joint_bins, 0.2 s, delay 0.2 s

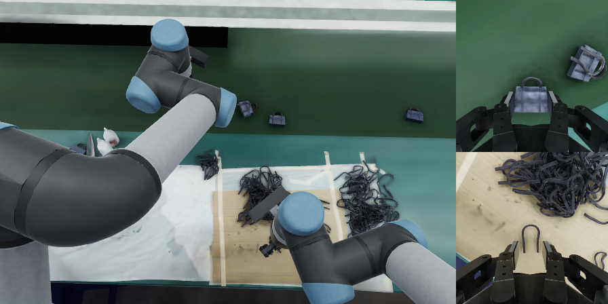R joints -160 -89 141 -142 -90 -20, 283 -57 46, 0 0 -100, 64 -76 0, 32. L joints -200 -55 93 -128 -90 9, 659 204 35, 1 0 -100, -50 -87 -1, 42. Camera 121 65 988, 38 1 -93, 3 -100 0

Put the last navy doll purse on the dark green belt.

128 130 129 125 128 128 97 128 128 128 128 128 128 5
